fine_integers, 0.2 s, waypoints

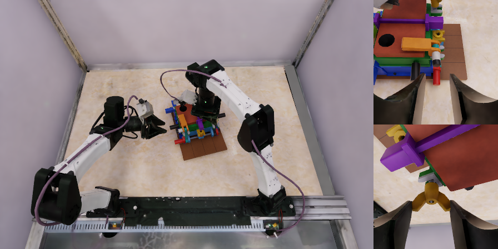R 327 -106 149, -6 -1 -100, 97 -24 -5, 49. L 270 96 180, 22 -94 -25, -97 -24 6, 32. Camera -159 -17 945, 49 3 -87, 0 -100 -3
32690,-10648,14856,-24573,-19165,833,4913,27002,9649,17951,16073,-11990,11889,3243

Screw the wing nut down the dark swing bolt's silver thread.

32998,-10843,14853,-26915,-15818,761,716,26995,9628,17980,16057,-11995,11868,3274
